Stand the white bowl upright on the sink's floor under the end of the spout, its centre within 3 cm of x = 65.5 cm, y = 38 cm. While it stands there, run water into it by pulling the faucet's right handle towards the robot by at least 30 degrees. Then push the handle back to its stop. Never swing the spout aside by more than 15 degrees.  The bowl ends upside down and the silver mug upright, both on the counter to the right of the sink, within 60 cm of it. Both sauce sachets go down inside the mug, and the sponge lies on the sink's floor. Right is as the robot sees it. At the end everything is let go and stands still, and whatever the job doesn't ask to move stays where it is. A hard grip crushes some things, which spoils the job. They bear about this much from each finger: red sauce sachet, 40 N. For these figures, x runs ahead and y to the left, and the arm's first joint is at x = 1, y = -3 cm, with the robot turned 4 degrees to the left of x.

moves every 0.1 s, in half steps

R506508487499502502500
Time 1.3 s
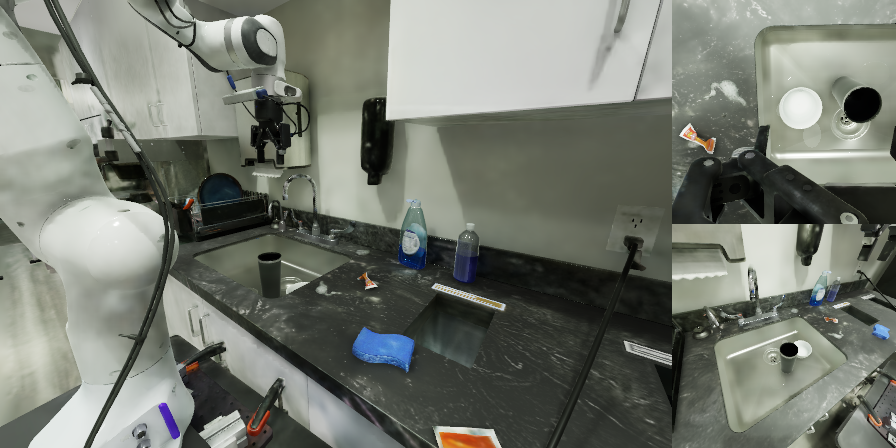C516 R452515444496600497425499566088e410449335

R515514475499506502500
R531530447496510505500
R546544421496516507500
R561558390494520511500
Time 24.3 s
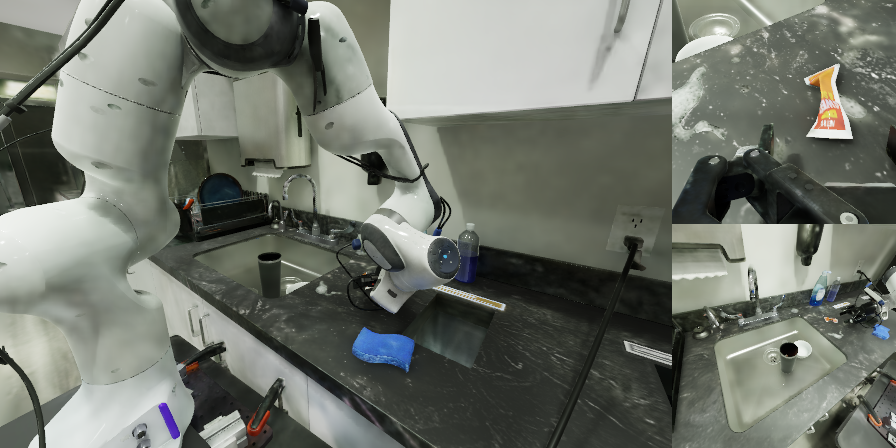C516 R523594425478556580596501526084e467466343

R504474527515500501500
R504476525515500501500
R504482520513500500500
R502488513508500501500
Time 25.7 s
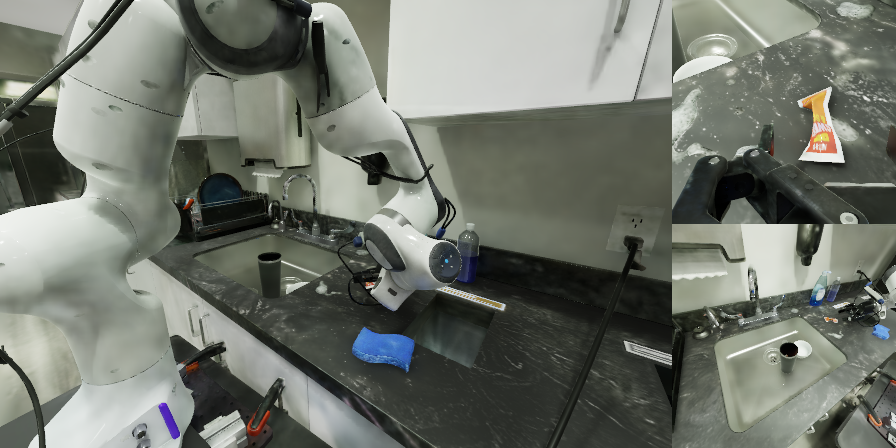C516 R523591428477550584597500526084e468467343

R495508513
R497510514
R497512516
R499514516498498499500
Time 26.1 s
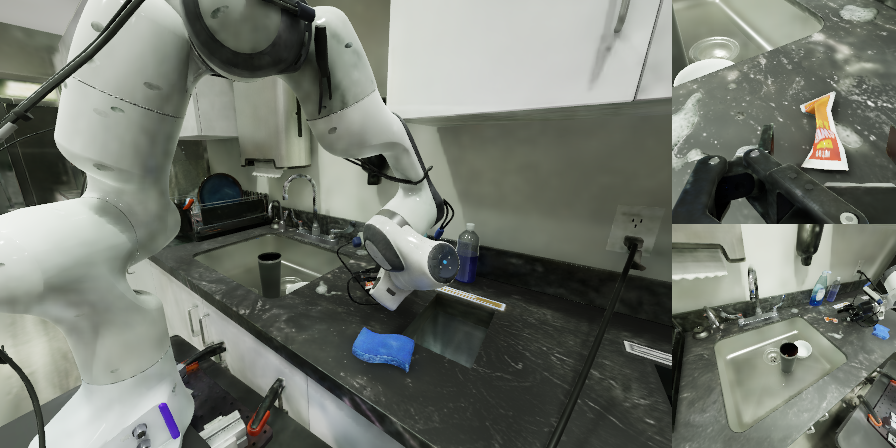C516 R522592430476549584596500527084e469468343

R498516518
R501514515
R501518515
R501522515494498498500
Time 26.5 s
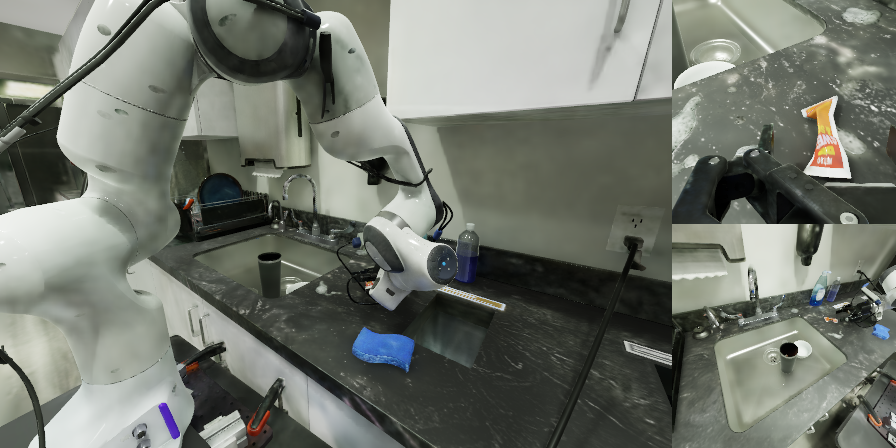C516 R522592432475548584596500528084e470469344

R501524515494498498500
R502528513495498496500
R503532510495498496500
R504534506493500496500
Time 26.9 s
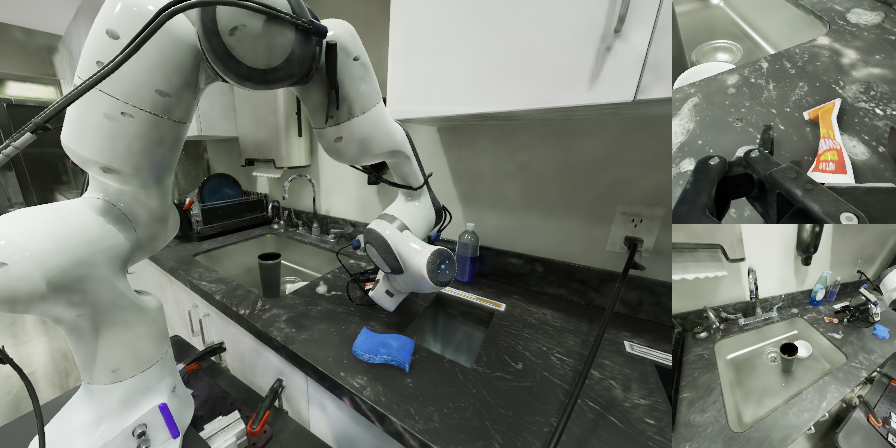C516 R521594433474547584596500529084e472470344

R505536504492500497500
R505536504492500497500
R506534502493500496500
R506536502491500495500
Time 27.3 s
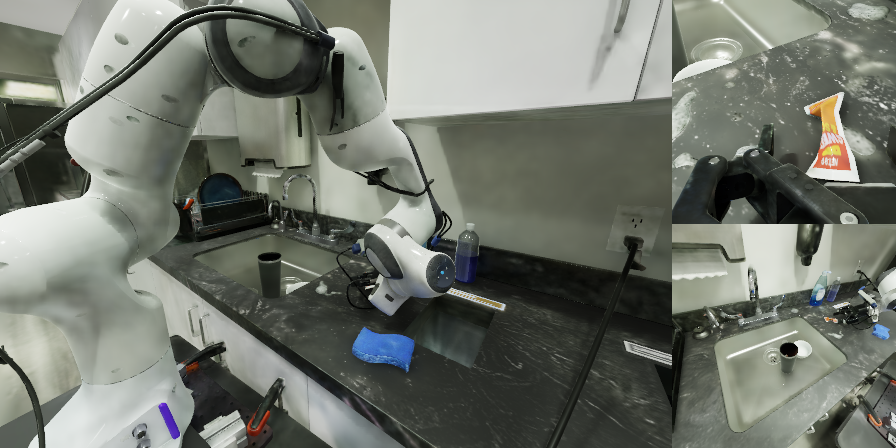C516 R521597434474547584596500529084e474472344

R506536500491500495500
R506536500491502497500
R506536500492502497500
R506536500492502497500
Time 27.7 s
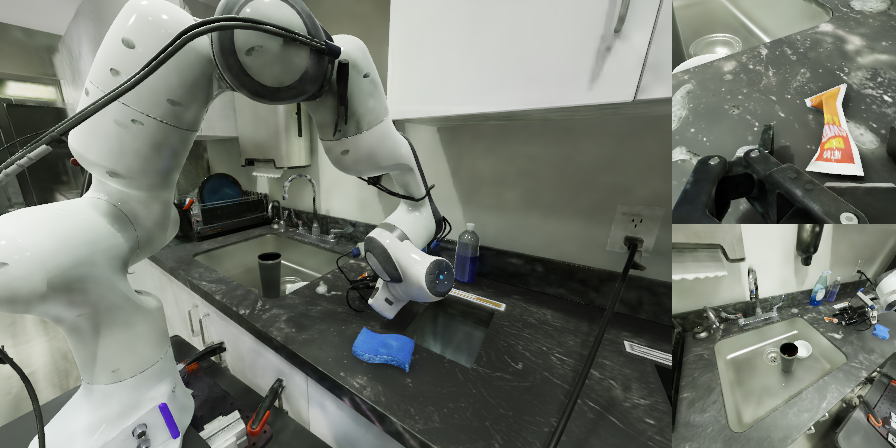C516 R521599434474547584596501529084e475473344

R506536500493500496500
R509536499491500495500
R509536499491500495500
R507538498491502497500
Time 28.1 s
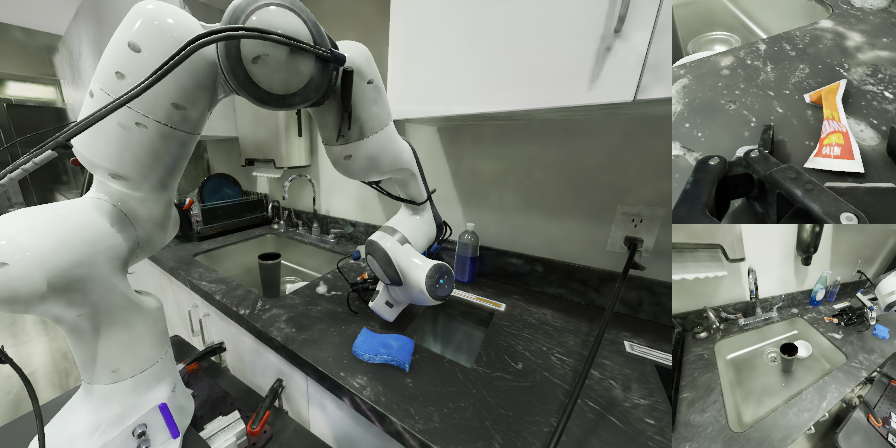C516 R521601434474546585595500530084e476475344

R506544496491502497500
R504548495491502497500
R500500500500500500500
hold
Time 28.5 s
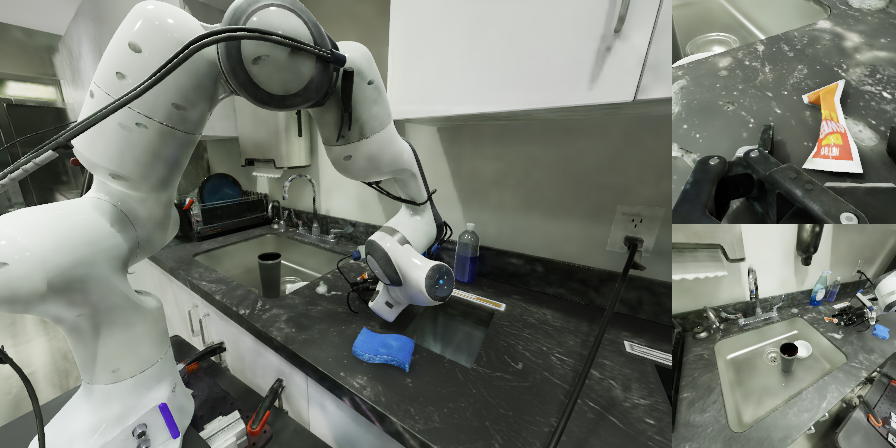C516 R521600435474546585596500529084e476475344

hold
hold
R501498498
R501492498
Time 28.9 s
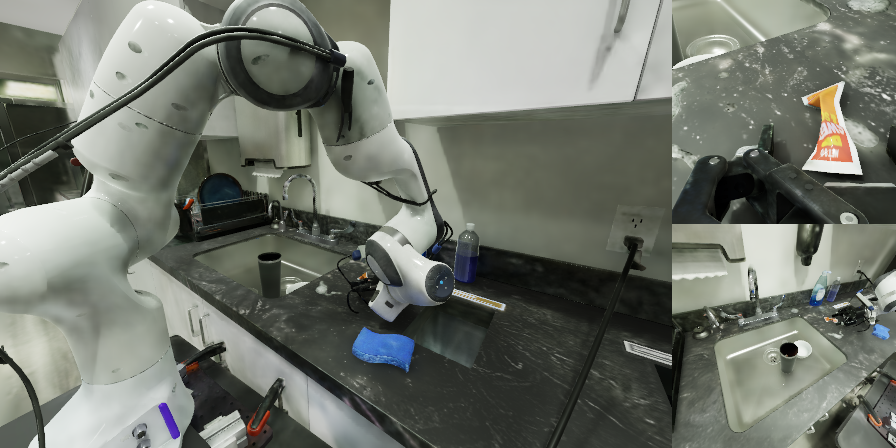C516 R521600435474545585596500529084e476475344

R501492498
R498494499
R496494499
R497496497
R497496497
R497496497
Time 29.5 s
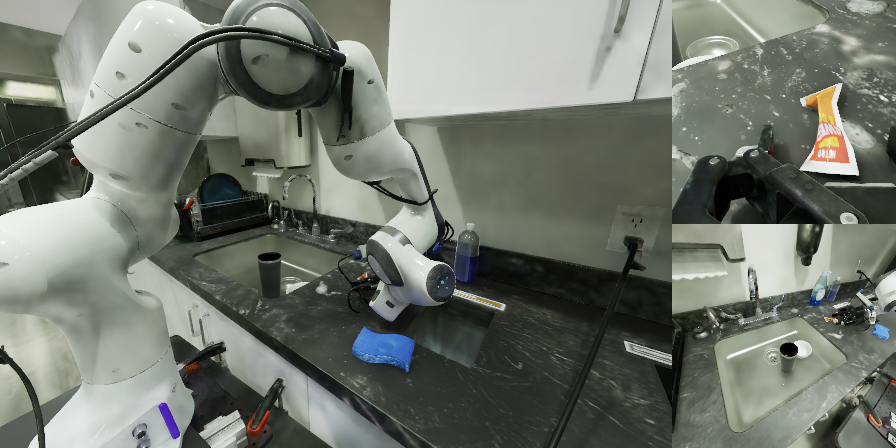C516 R522600435474545585596500529084e476475344

R496496499
R496496499
R496498499
R495498496
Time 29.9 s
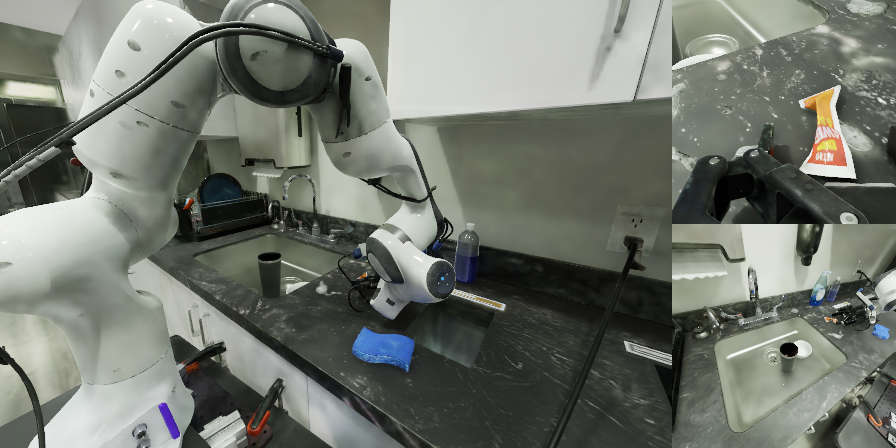C516 R522599435474546585595499530084e476474345

R495500496
R495502496
R494502498
hold
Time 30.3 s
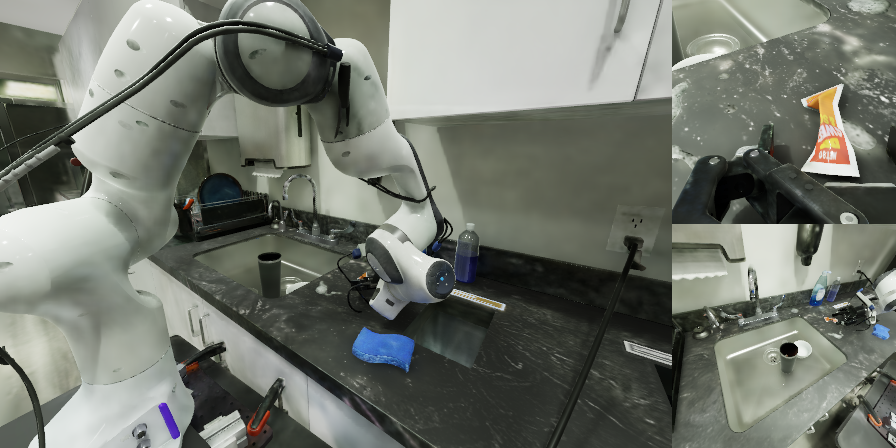C516 R521599435474546585596499530084e475474345

hold
hold
hold
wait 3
R500500500500500500460
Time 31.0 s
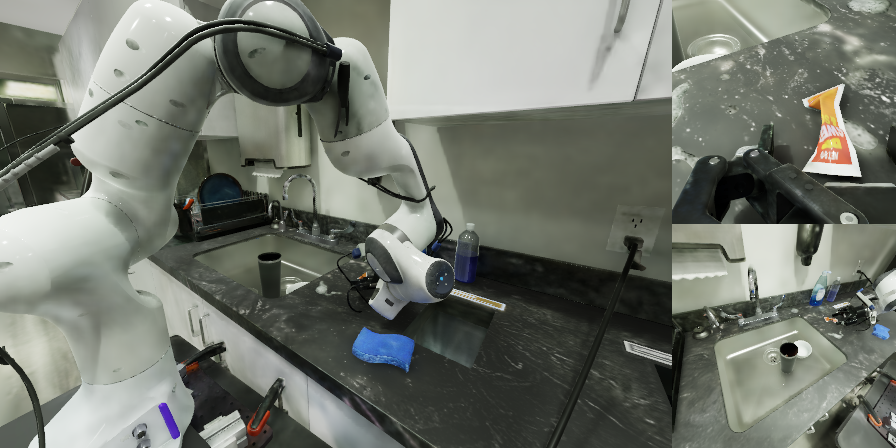C516 R521599434474546585596500529084e475474345

R500500500500500500460
R500500500500500500460
R500500500500500500460
R500500500500500500460
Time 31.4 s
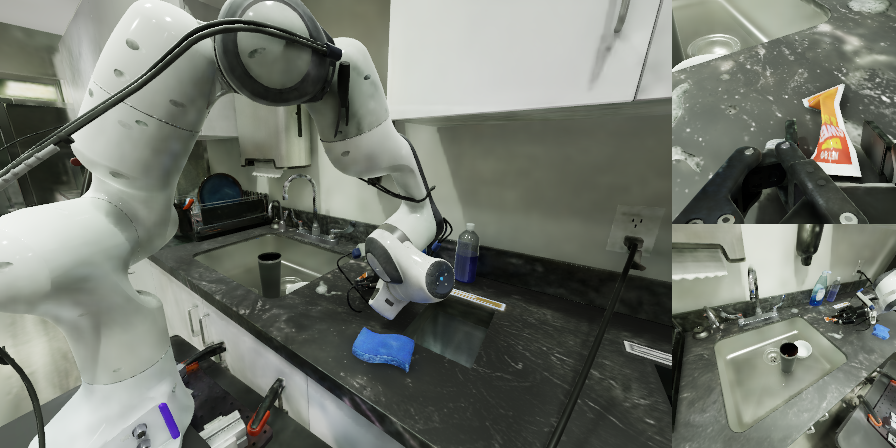C516 R521599434474546585596500529048e475474345

R500500500500500500460
R500500500500500500460
R500500500500500500467
R500500500500500500474
